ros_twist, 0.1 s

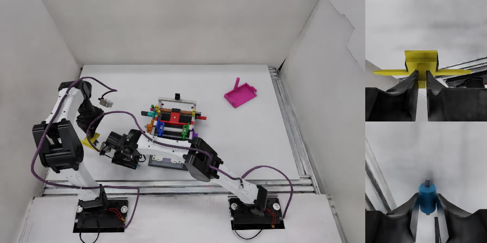R 182 201 29, 7 34 -94, 98 -19 0, 23. L 289 373 115, -4 2 -100, -43 -90 0, 12. Camera -170 -14 946, 53 -1 -85, -1 -100 0

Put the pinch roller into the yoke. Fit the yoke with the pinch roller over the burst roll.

right_twist: {linear: {x: -0.002, y: -0.003, z: 0.001}, angular: {x: 0.04, y: -0.01, z: 0.00}}
right_gripper: {position: 0.000}
left_twist: {linear: {x: 0.000, y: 0.000, z: 0.000}, angular: {x: 0.00, y: 0.00, z: 0.00}}
left_gripper: {position: 0.000}
